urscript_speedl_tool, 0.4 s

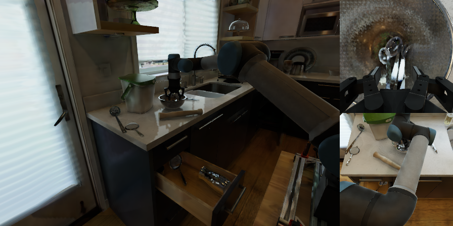R 26 330 1091, 1 100 5, 100 -1 0, 55. Camera 393, -1 36 93, 100 2 0

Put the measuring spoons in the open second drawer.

speedl(in_tool([0.000, 0.000, 0.000, 0.00, 0.00, 0.00]), a=5)
rq_move(254)
